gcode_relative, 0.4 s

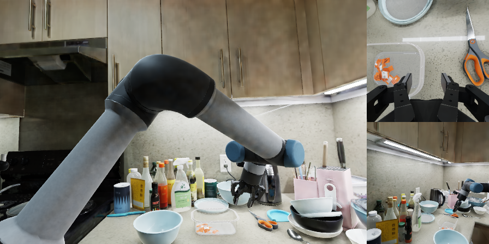R 737 -92 114, 17 37 -91, 53 -82 -23, 48. Camera -33 -301 395, 84 53 8, 54 -84 -4

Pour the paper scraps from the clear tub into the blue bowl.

G91 G1 X3.5 Y21.9 Z-44.8 A-0.3 B-0.3 C-0.6 S48.8
